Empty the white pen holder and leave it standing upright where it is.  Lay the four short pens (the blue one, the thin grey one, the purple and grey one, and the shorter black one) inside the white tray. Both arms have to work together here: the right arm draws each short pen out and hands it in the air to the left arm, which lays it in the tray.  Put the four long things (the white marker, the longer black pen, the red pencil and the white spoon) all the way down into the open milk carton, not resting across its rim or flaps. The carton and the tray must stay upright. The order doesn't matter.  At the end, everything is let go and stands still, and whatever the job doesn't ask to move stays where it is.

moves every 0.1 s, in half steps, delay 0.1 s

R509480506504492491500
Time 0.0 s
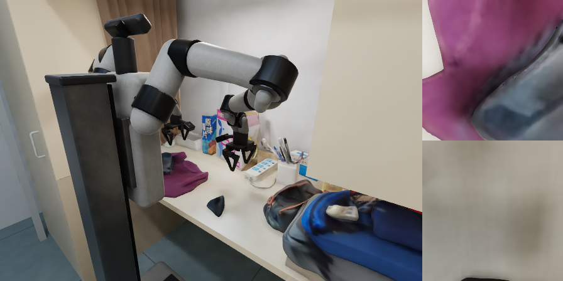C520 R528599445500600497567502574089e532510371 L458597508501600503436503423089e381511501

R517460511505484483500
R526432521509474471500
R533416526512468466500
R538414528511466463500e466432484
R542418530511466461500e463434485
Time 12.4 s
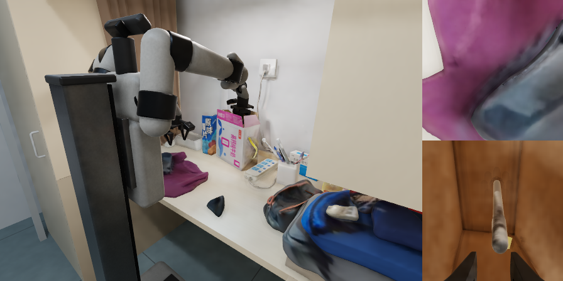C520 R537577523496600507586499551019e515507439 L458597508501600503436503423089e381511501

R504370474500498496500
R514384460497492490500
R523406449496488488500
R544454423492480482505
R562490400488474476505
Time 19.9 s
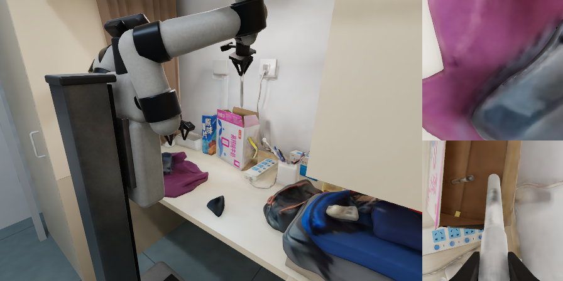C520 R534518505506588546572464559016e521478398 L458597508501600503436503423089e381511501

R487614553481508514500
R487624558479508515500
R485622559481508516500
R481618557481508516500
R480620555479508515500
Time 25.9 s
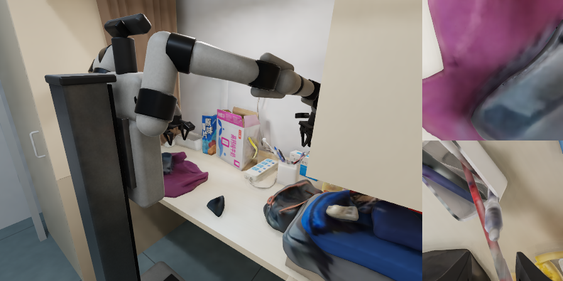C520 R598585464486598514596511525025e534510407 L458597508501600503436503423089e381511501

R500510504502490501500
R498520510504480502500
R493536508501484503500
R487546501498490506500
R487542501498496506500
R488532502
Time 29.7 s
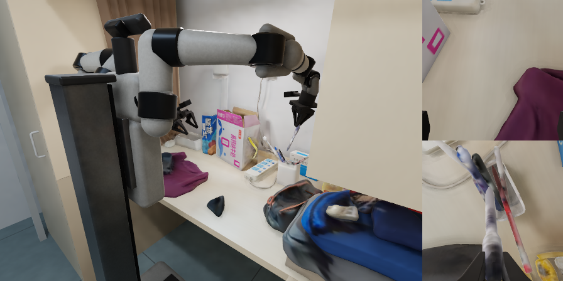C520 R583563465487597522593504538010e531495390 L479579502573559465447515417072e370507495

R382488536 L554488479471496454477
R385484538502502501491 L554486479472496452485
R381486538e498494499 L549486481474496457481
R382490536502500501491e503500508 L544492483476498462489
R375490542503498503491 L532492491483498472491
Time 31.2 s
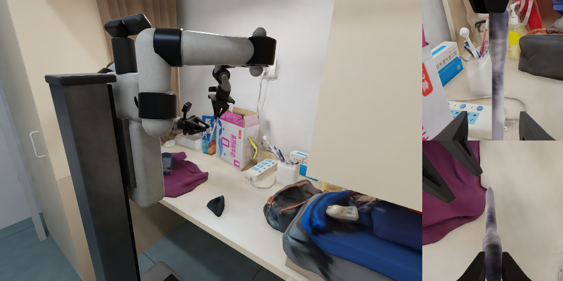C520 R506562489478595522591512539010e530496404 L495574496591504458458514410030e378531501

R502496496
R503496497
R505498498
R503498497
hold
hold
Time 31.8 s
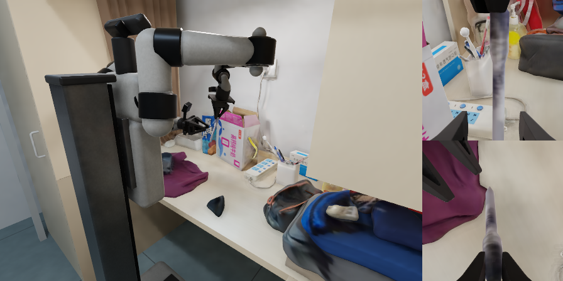C520 R506562489479595522592511539010e530496404 L495574496591504458458514410030e378531502

hold
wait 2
L512500492
L524502484501500498500
L538504475
L544506470
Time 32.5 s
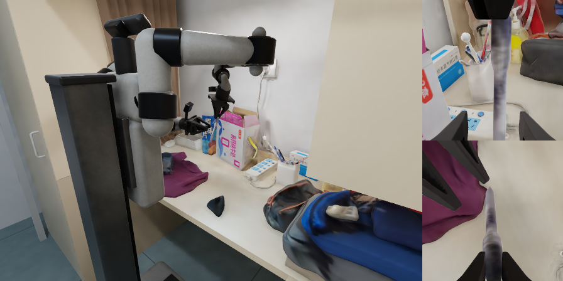C520 R506562489479595522592511539010e530496404 L499574494591502458459514410030e379533502

L538506475
L531502482
L521504491
L513504494
L505506498502500501470
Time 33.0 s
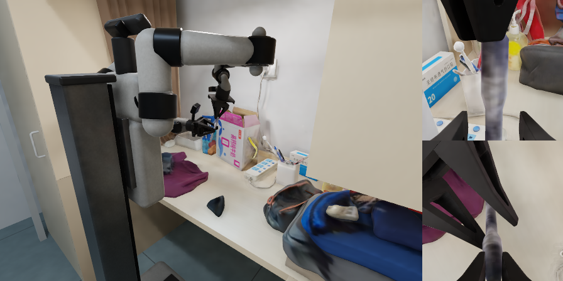C520 R506562489479595522592511539009e530496404 L506574489591501458458513410030e384538503

L502504501502500501470
L500506500502500501485
L500504500502500501493
L499504502502500501493
L499504502502500501493
L499504502
hold
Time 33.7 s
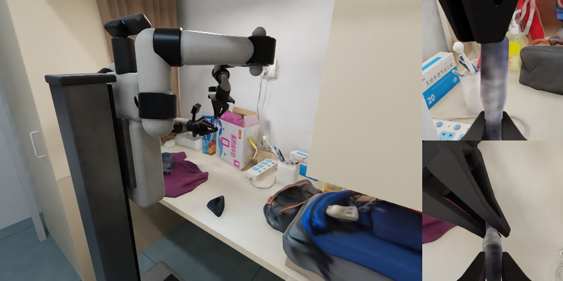C520 R506562489479595522592511539009e530496404 L507574489591502458458514410008e384538503

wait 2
R499498502499500502518
R499500502499500502518
R500502500499500502515
hold
L501498498
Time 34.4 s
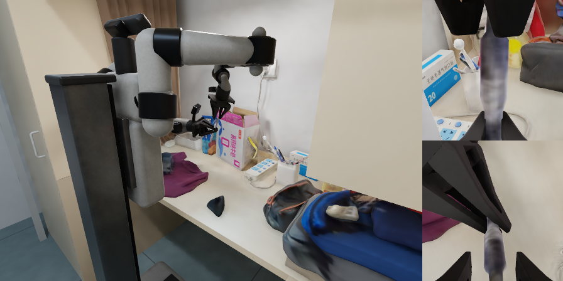C520 R506562489479596521592511539026e530496404 L507575490591502458458514410008e384538503

L502496496
L501496498
R503492497 L495504502
R507486494 L490508504
R528476485499496497500 L474516517501498503493
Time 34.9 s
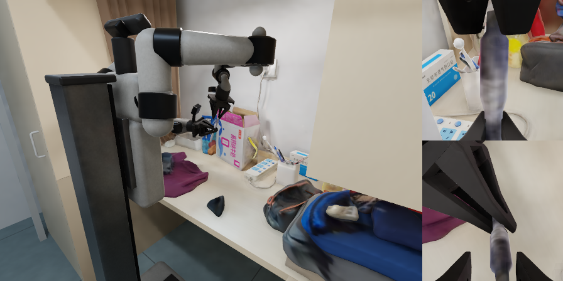C520 R505562488478595520591513539026e530495404 L507575490591502458458514410008e384538503

R539466477499490493500 L458526530504496506493
R563482474495474485500e488466467 L437526559510490523493
R577502471491458479500e480462468 L422518574515486538493
R584512467487452478500 L415502587518482546493
R586510470487450478500 L417496587520482547493
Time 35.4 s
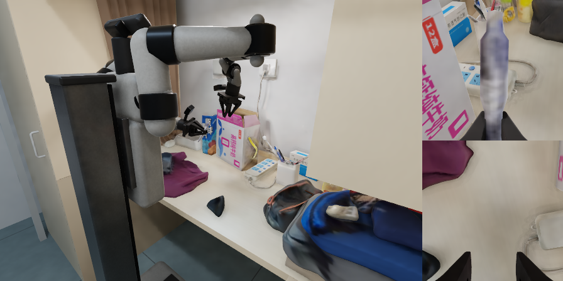C520 R517558483482598513583508555026e528490398 L495581500591519465462513409008e377528501

R592510475488450476500 L413500586519482549493
R594512476488450476500 L413500586517482548493
R597516494482452482500 L415498582517482548493
R606516510477454487500 L417498583517482548493
R602522531476456490500 L419496582518482546493
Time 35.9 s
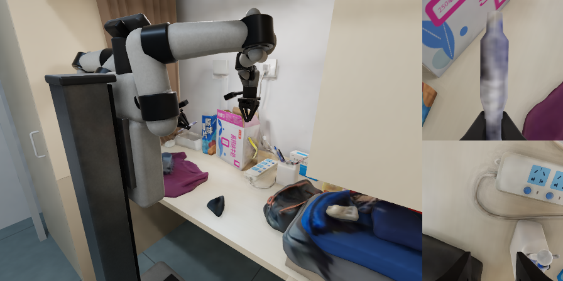C520 R539562477499600495550505587026e526487394 L472583523577563486471514405008e369505494

R586536537472458495500 L421494584521484545493
R553550524481474499500 L429500585519484544493
R517560505491490501500 L439502587518484542493
R503546497497496501500 L461508592515486536493
R503530499e493500512 L483514590511490531493
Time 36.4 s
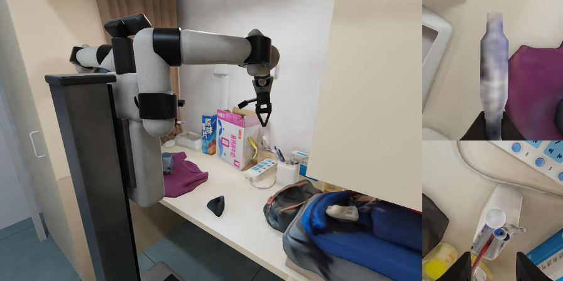C520 R558569483507598479525518595026e529496408 L451584545544589509480519404008e369499492

R506514500e489490511 L513520591507492525493
R501500507 L530526592507494520493
R498490514 L556532592506496513493
R498494510 L565542589502498512493
R499498508 L567540579499498508493
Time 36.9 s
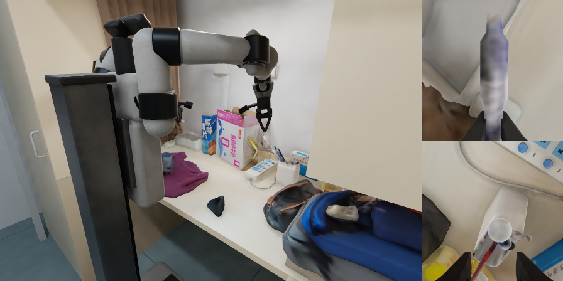C520 R559574481507597477525520595026e528496410 L454589574521595522483525405008e384512504

R499500508 L566534566500500506493
R500498506e490490509 L552522543
Re489488511 L539514522499502502493
L520504510
L507498505
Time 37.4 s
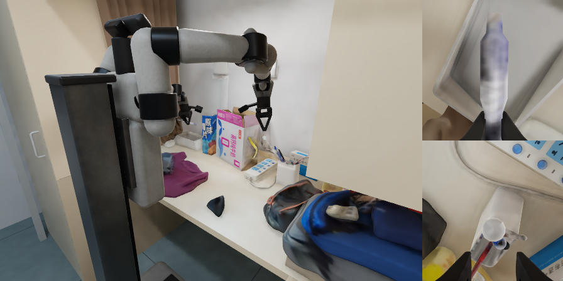C520 R559573482507598479525519595026e527495411 L464596587515596522484525405008e402523510

R499504497 L504496500
R501504498 L502496501
L502496501
hold
hold
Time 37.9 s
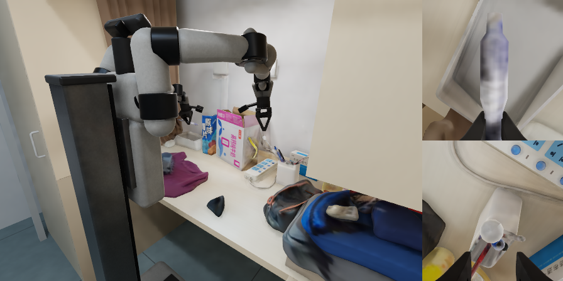C520 R559574482507598479525518595026e526494411 L465595588515596522483525405008e404524510

hold
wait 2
R504512495498498499500 L504520502498502506506
R506524491 L507542503497506514500
R507536488 L514568502494510519500
R507544488496500498500 L523582496494512521500
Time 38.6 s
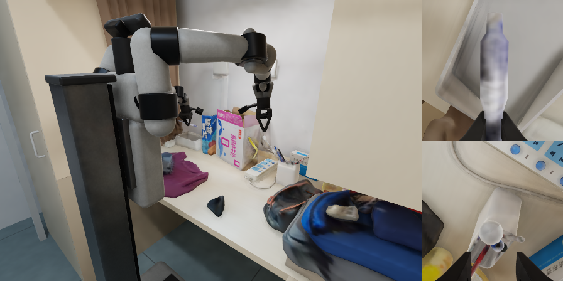C520 R559575482507598480524518595026e526495411 L463600590509597522480523405008e408526510

R508542486 L522576494494508510500
R506536490 L520572489492506499500
R505522493 L509564493492504488500
R505516493 L500560496494500483500
R503510497 L500556496497500481500
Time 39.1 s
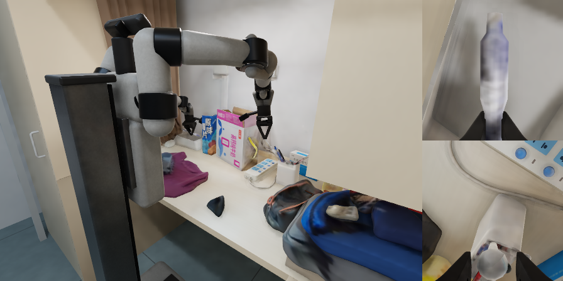C520 R560583480507597478524519595026e527498412 L468615590509598516474518405008e421534509

R503506497 L498554495496500483500
R503504497499500497495 L500544494494500487500
R505504498499500497495 L502536494496500490500
R503504497501500498491 L507524494499500493500
R503504497501500498491e493494506 L503520493500500496500
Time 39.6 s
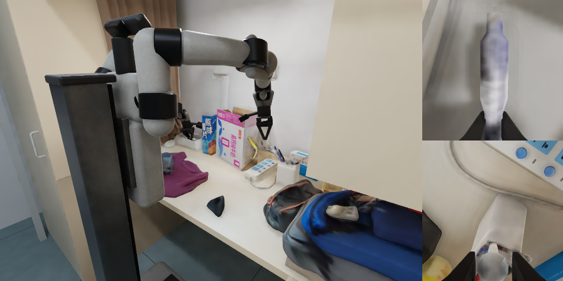C520 R560583480508597478524519595021e528498412 L467624591521597513477518404008e421540509

R503502497498500499492e493494506 L502512496501500498514
R499498502500500500493 L502508496500500500513
R497496503502500501495 L503504497500500500509
R500500496499500502495 L503504497
R501500498498500499505 L503504499
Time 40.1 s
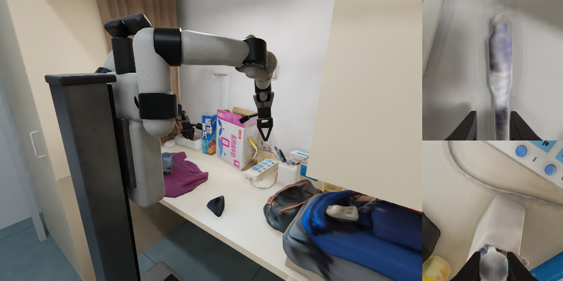C520 R561585480508597478524519595015e527498412 L467626590523597513477518404020e421541508

L503504499
L501504498
L499504497
L499504497
hold
hold
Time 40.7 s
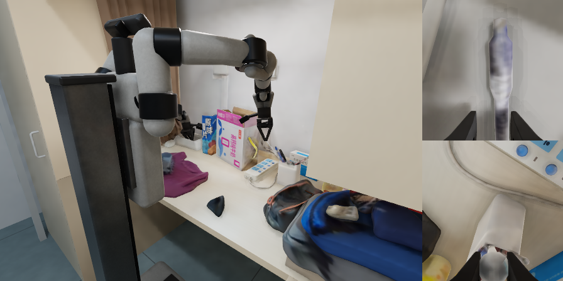C520 R561584480509597478524519595015e527498412 L468626590523596512477518404020e421541508

hold
hold
R499492502 L497466497504498502500
R498484506 L496434494507494505500
R488458513 L487388501513492505500
R477436519 L480358507517488505500
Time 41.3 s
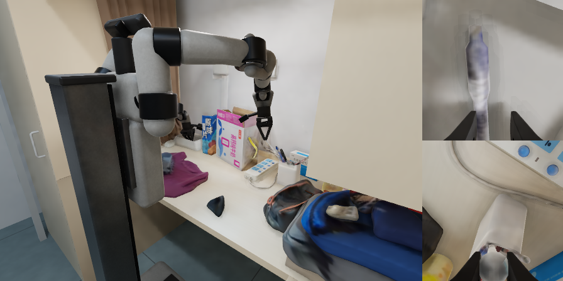C520 R560583480509597477524520595015e527497413 L467625585520597512477516404020e416537509

R466408525503500497500 L460376475511492500500
R452396528505498498500 L447404449505498493500
R445394519511498494500 L425430429497500490505
R443398507517500490500 L414442420496500490505
R453396498529504492500 L425444414495502485505
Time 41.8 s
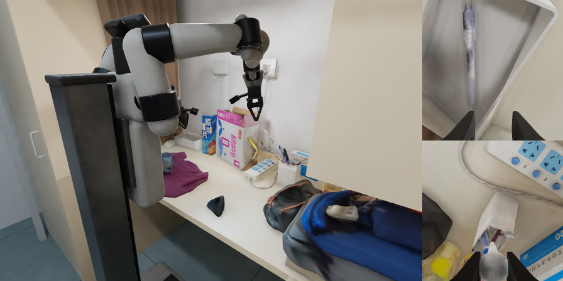C520 R550563485510597480524517595015e522487410 L460598574524595518481523405022e392517507

R465398495540506497500 L442442414495506481500
R484394487550508503500 L467448416493508475500
R488390487555510509500 L481456414492508473500
R491388485558510511500 L509464415489510468500
R488386487559508509500 L528468414486512464500
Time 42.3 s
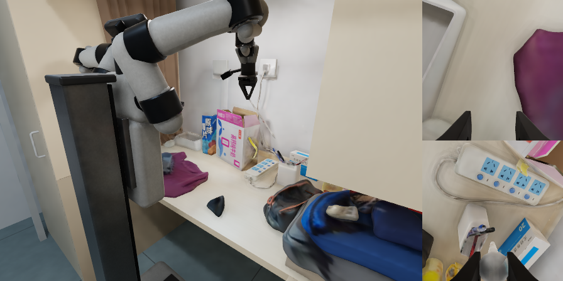C520 R539539482508599512529487595015e516475388 L449587551542590509479520404026e371500493

R484398502553514513500 L551476417484514459500
R481406520548518515500 L568482413480518453500
R473426556536524519500 L575492410478518452500
R466442583527530524500 L580492409478518452500
R461460596519528523500 L587490408479520451500
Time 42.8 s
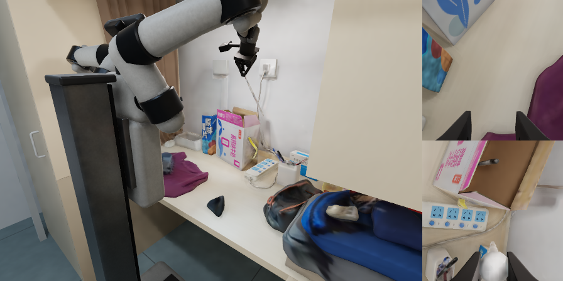C520 R533514488500585552550455574015e512473374 L464581528575565488471516406026e368500491

R466472594514526523500 L587490408477520450500
R481488568508520516500 L584492409477518450500
R488492545505512509500 L580494414478516452500
R497494523505506504500 L572494423481516458500
R506492511 L566494432485516462500
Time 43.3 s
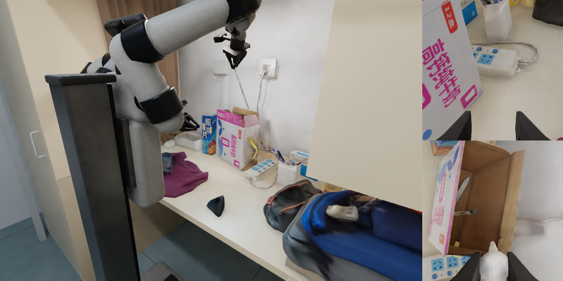C520 R525508504497581559568458560015e514471388 L486578504591522465462513408026e374516499

R507498505 L546494456492510473500
R507496505 L529496471494506483500
R507496505 L512496492499502491500
R505496504 L505498504
R504496502 L503498503
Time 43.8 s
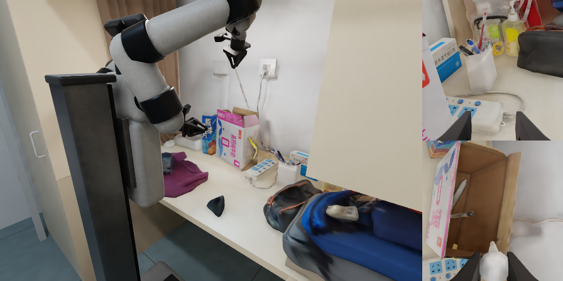C520 R526508505498580560569458559015e514471388 L494577495591504458458513410026e380529502

R502496501 L502498505
hold
hold
hold
hold
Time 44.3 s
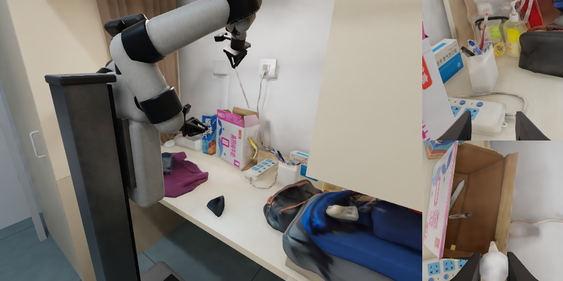C520 R526508505498580560569457559015e514471388 L494577496591503458458514410026e380530502

hold
R497526523497502503500
R493552545493504506500
R484588567487506510500
R477604579486506514500
R484614578486506514500
R491616570486506514500
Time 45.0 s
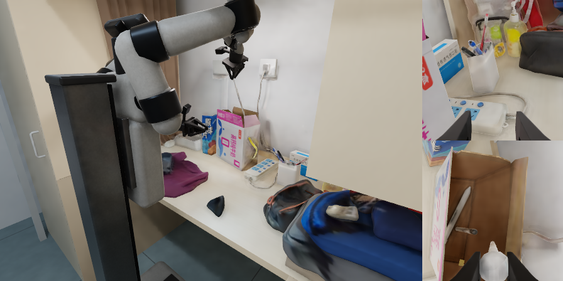C520 R525521517497583556574464557015e517476403 L495577496591503458458514410026e380530502

R507620557487506512500
R516624550487506510500
R519624542489506511500e512578565
R517620539489504511500e508578561
R510606523489504511500
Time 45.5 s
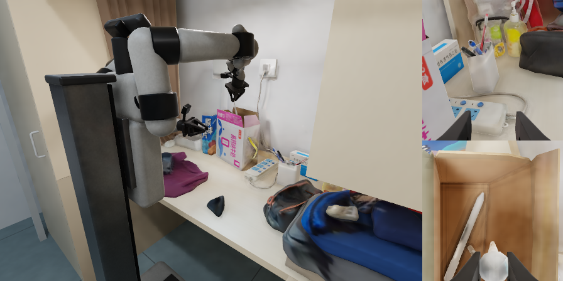C520 R529550531491587548582479554015e520491423 L495577496591503458458514410026e380530502

R504592512489502511500
R499570508493500508500
R500556504493500506500
R497536503494500504500
R495522502
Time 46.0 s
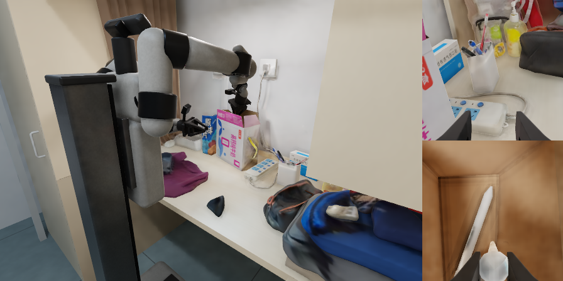C520 R533572535487590542585489551015e520504432 L495577496591503458458514410026e380530502

R493510501497498501514
R496504500499498502511
R498500499500498500507
hold
hold
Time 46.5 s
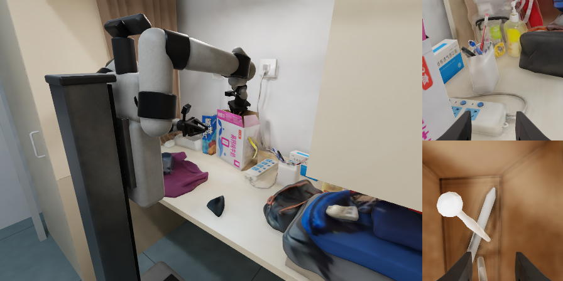C520 R532573536486590542586490551025e519505434 L495577496591503458458514410026e380530502

hold
hold
hold
hold
hold
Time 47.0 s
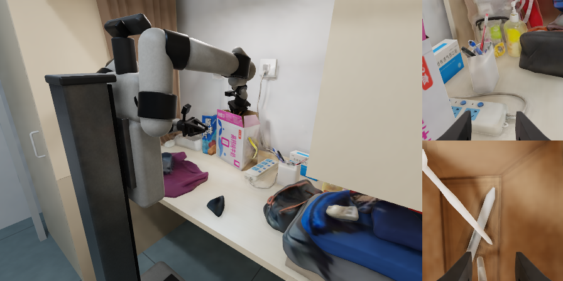C520 R532573536486590542585490551025e519505433 L495577496591503458458514410026e380530502

R502468490496498498500
R503434482494498498500
R514398471494498493500
R519382464495500491500
R534414438498504488500
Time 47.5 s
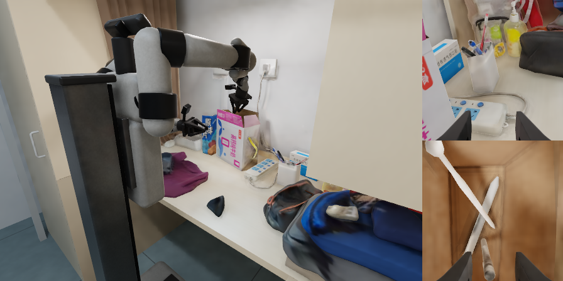C520 R533561531487592538584490553025e519498429 L495577496591503458458514410026e380530502

R547456416502506486500
R571494393504512484500
R584510383507514483500
R582512382509514482500e533494382
R576512386509514482500e521498385
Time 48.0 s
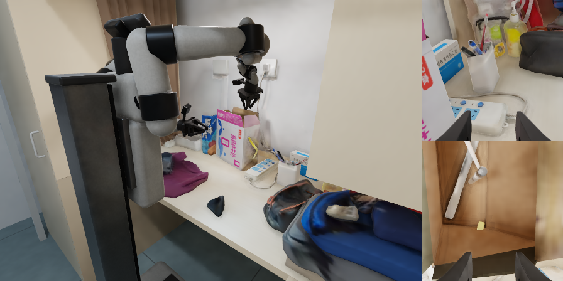C520 R543555511498592539584481550025e524489410 L495577496591503458458514410026e380530502

R572526391507514483500
R570544390503514482500
R561566397498516484500
R553574407496516483500
R546582419493514484500
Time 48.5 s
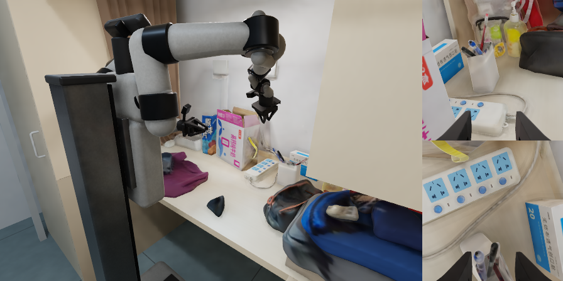C520 R561566482518590541585466539025e527490387 L495577496591503458458514410026e380530502

R539586430493512486500
R530570469497508490500
R522558498
R515536510
R511518511
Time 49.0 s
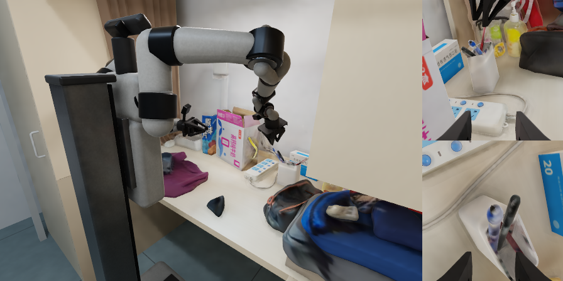C520 R568585470526590535586462535025e530496385 L495577496591503458458514410026e380530502

R506502511
R509494510
R507496505
R507496505
R507496505
R507496505
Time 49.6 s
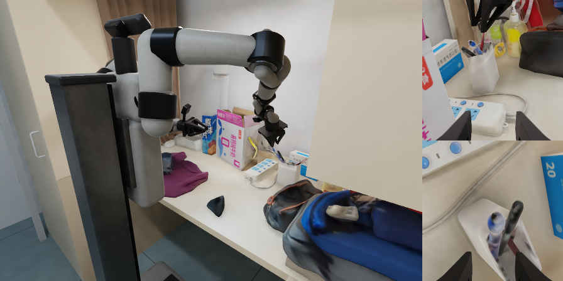C520 R568587472526590535586462535025e530497386 L495577496591503458458514410026e380530502

R504496502
hold
hold
hold
R502510505
R504522512
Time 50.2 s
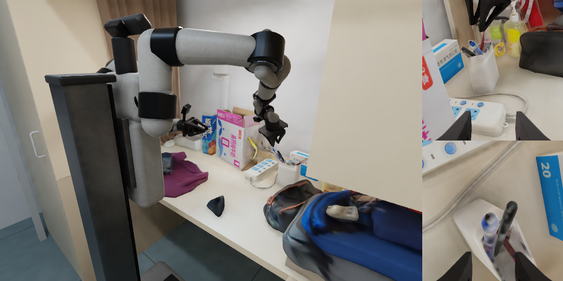C520 R569586472527589536585460534025e531498387 L495577496591503458458514410026e380530502

R505536515497500501500
R504542517
R505536515
R504532512
R503520508
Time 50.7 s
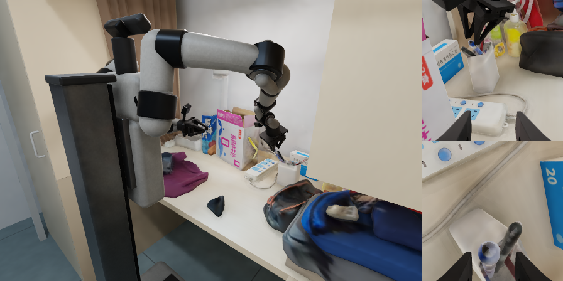C520 R571594475527590535585461535025e532502392 L495577496591503458458514410026e380530502

R502512505
R500504504499500502495
R501502503500500500495
R498502499499500502491
R496504498499500502491
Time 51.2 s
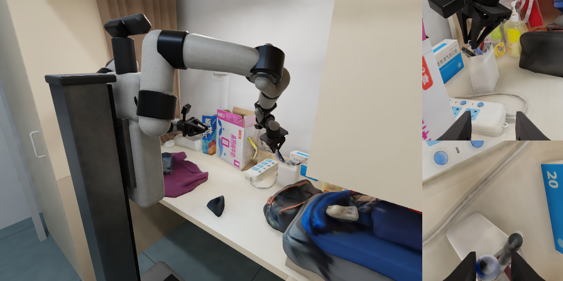C520 R572596477527590535585461535019e533504393 L495577496591503458458514410026e380530502

R496504498499500502492
R496504498499500502494
R498504499499500502495
R498502499499500502495
R498502499499500502506
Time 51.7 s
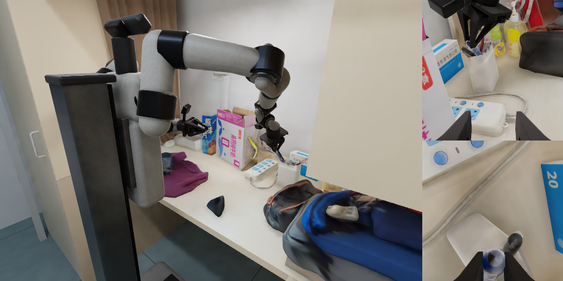C520 R572596477527590535585461534012e533504393 L495577496591503458458514410026e380530502

hold
hold
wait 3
R499494502500500500490 L502498501
R500486504 L503496499497500501500
R492456514 L502496501
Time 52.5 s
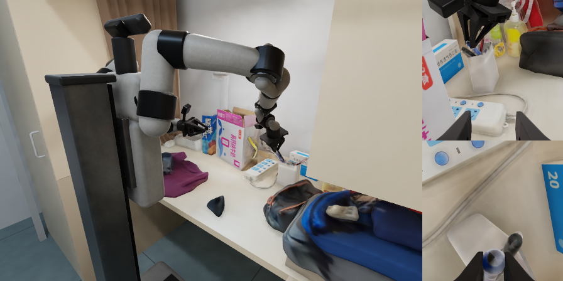C520 R572596477526590535586462535012e533503393 L495577496591503458458514410026e380530502

R482428523
R476394533
R467380538
R464382535504498500490
R460390534
